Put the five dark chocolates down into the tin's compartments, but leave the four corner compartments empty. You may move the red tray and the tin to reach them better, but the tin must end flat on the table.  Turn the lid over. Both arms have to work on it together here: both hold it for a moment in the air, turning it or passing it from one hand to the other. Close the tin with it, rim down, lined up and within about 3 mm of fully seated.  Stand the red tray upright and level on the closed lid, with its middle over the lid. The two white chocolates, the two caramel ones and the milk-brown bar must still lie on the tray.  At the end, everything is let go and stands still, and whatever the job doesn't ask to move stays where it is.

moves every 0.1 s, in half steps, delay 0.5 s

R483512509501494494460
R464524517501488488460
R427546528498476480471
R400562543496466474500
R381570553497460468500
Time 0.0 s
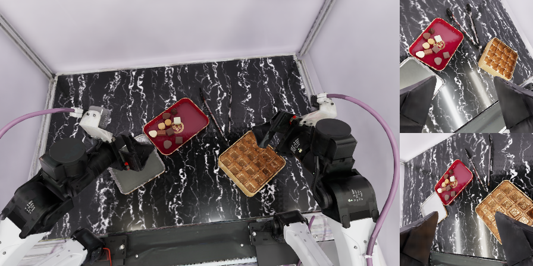C566 R544648317474553581587549496087 L463647309546538580587464467087

R372572557499458464500
R371568555501456464500
R371560553503454464500
R371550555505452468500
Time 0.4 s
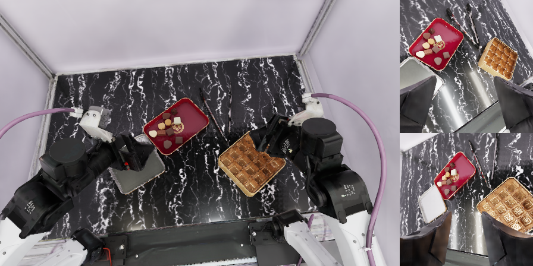C566 R534654318467558575590543506047 L463647309546538580587464467087

R364532556510450473500
R363534554510448475500
R363546548507446472500
R368560542503444472500
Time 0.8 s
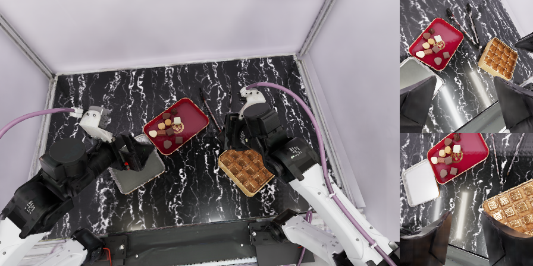C566 R515673323464574557593526525047 L463647309546538580587464467087

R372568537499442472500
R383584528497442470500
R394596523495442467500
R419604513493446469500
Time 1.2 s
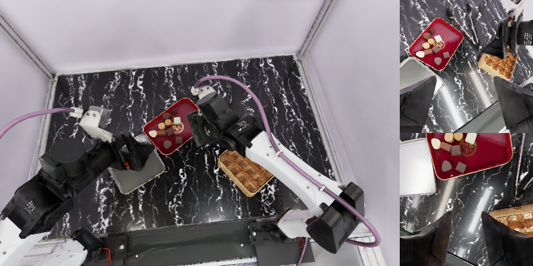C566 R495683331464581546587512547047 L463647309546538580587464467087

R437604506492452473500
R468582497494464479500
R485558493497474486500
R491522491499482494500
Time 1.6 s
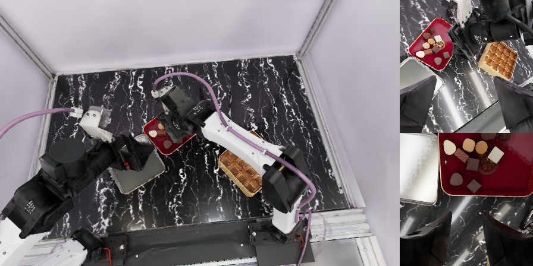C566 R476698339467588535574501567047 L463647309546538580587464467087

R489498493502486500500
R489492493502490502500
R489492493500492502500
R489492493500494502500
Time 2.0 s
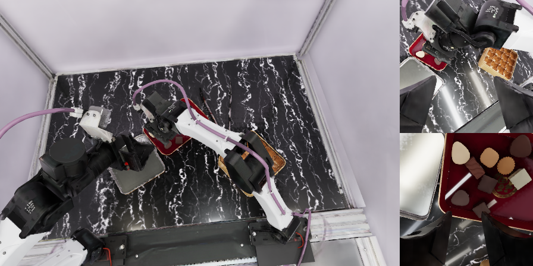C566 R470715340473593524561497579047 L463647309546538580587464467087

R489494493500494502500
R490494495
R492494495
R496494500
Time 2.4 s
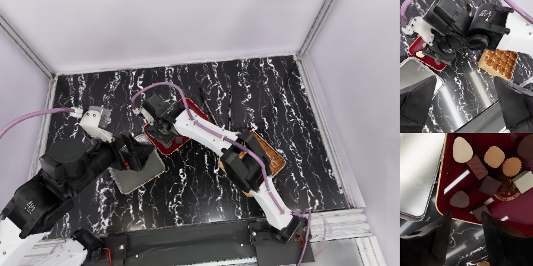C566 R470716340473593524558496581047 L463647309546538580587464467087

hold
hold
R504504498
R504504498
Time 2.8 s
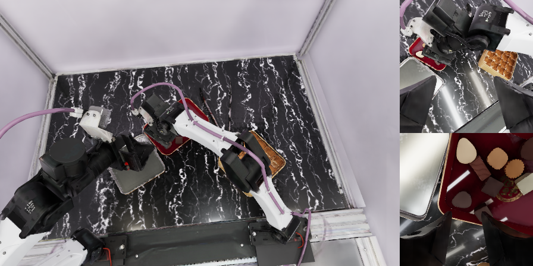C566 R469715340472593523556497583047 L463647309546538580587464467087

R504504498
R502504500
R502504500
R502504500
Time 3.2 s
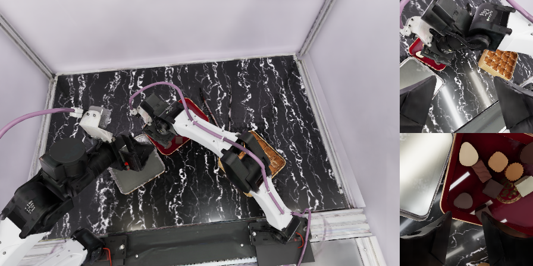C566 R469714340471593523556497583047 L463647309546538580587464467087

hold
R496510500
R492516499
R488524499
R484524499
R484514499
R486504501
R488498505506500505500
R491498505
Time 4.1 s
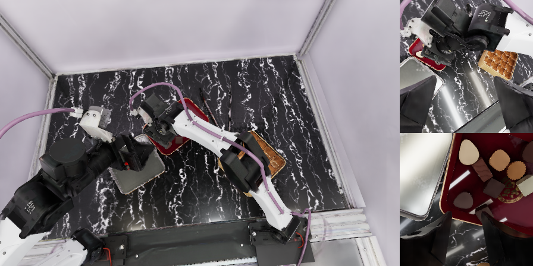C566 R469716339473594522556497583047 L463647309546538580587464467087

R490512505506502505500
R489526507506502505500
R494538501504500502500
R500546498500500500500
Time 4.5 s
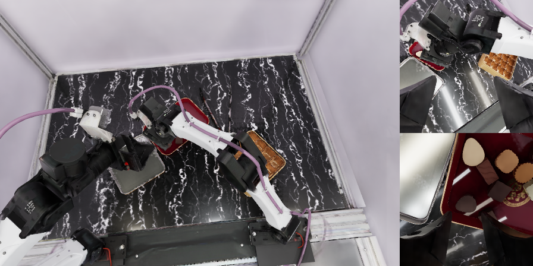C566 R468718339473594521555497583047 L463647309546538580587464467087

R500538498
R500528498
R500516500
R500510500
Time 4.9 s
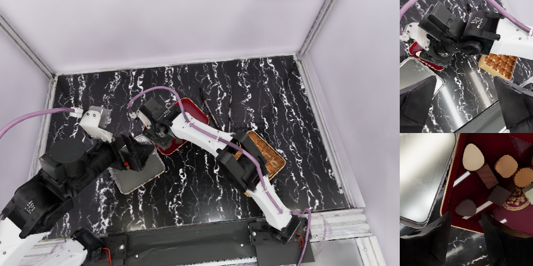C566 R467720339471593523555497584047 L463647309546538580587464467087

R502508500
R502510498
R502508498
R502506498
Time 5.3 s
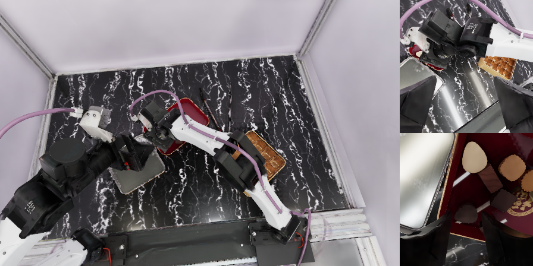C566 R467724339471593522555497584047 L463647309546538580587464467087

R500500500
hold
hold
hold
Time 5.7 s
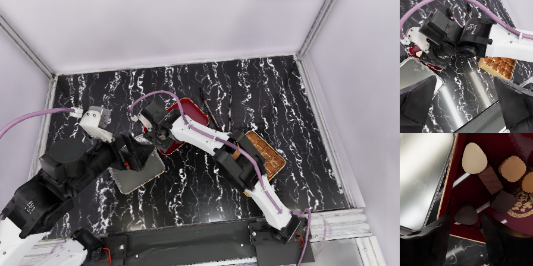C566 R467725339472593522555497584047 L463647309546538580587464467087

R498498500500500500467
R498498500500500500467
R498498500500502500477
R500498500500502500481
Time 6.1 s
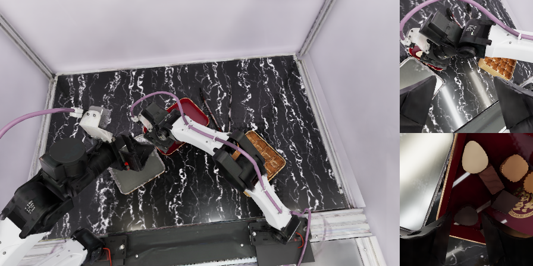C566 R467725339471593522555497584047 L463647309546538580587464467087

R500498500500502500481
R500498502500500500481
R504476500
R506452497498502498490
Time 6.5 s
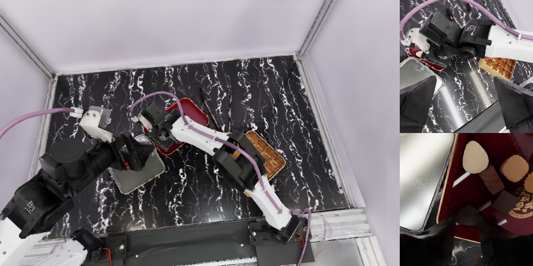C566 R467725339471593522555497584034 L463647309546538580587464467087

R525422494500506500490
R541394496502510502490
R584382485504514504490
R620372479506518505490
R653384472506520503490
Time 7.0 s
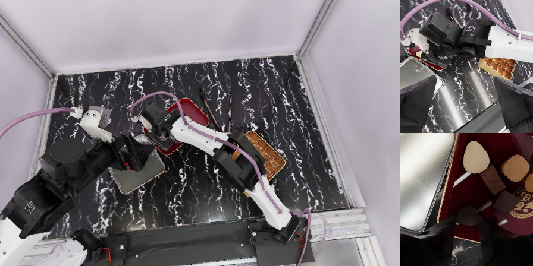C566 R468725338472594522555497583034 L463647309546538580587464467087

R663400477506522503490
R665428473506520503490
R666450467502518500490
R666464463502514498490
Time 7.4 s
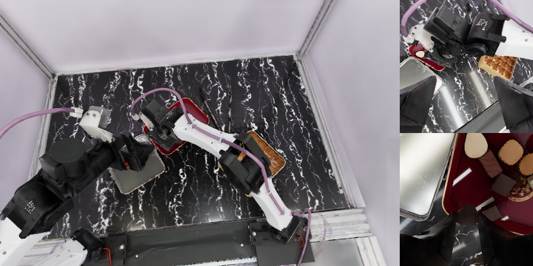C566 R475715334473594522558498582034 L463647309546538580587464467087

R662468464502512500490
R662480462504510500490
R660492458502510500490
R638516464502508500490
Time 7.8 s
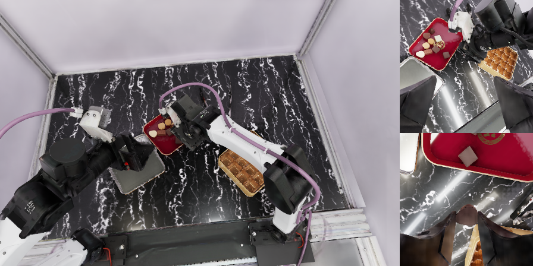C566 R500702330475593527567497574034 L463647309546538580587464467087

R613532470502508502490
R568548476
R533550485500498502490
R504530496504494504490
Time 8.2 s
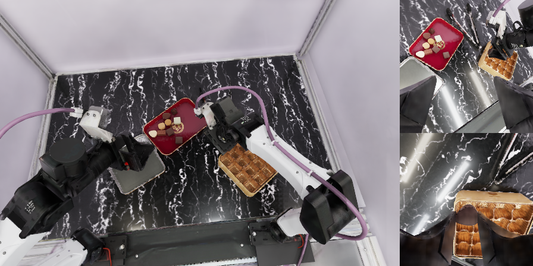C566 R525699325478592532576495565034 L463647309546538580587464467087

R495510506506494505490
R495498510506494505490
R497498506506494505490
R498498504504496504490
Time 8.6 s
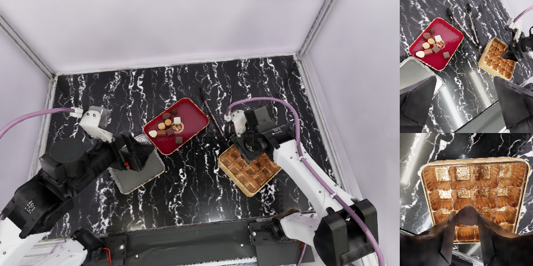C566 R541705320482594530580496559034 L463647309546538580587464467087

R498498502504496504490
hold
hold
hold
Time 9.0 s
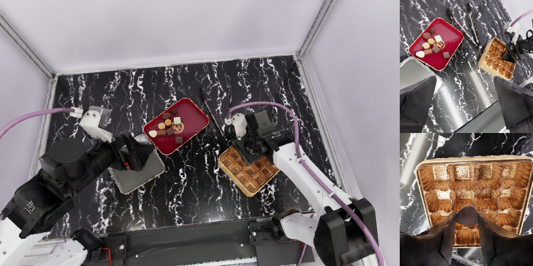C566 R541707320482593531580496560034 L463647309546538580587464467087

hold
hold
hold
hold
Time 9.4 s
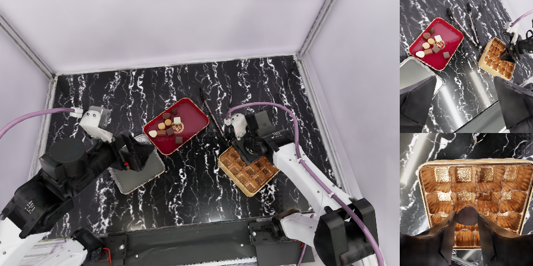C566 R540707320479593532578496562034 L463647309546538580587464467087

hold
R494510501498500500490
R488518505496498502490
R488518505
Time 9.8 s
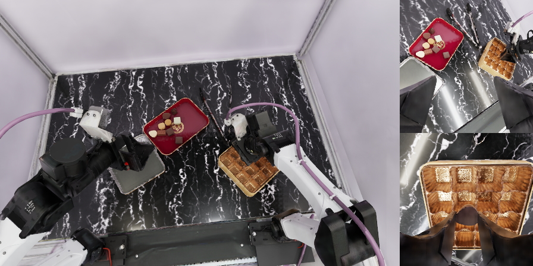C566 R540707321479592533578496562034 L463647309546538580587464467087

R492516503
R494524503498500500490
R493532505
R496542502
R496546500
R496534500
R496520502
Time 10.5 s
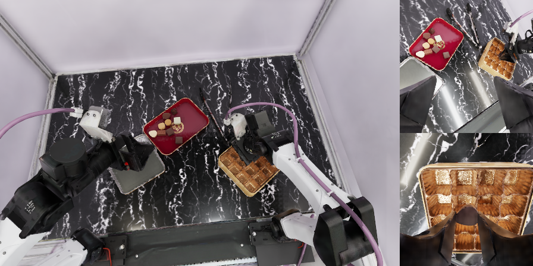C566 R539708321478592532578497562034 L463647309546538580587464467087

R493508505
R494506503
R496506502
R496508500
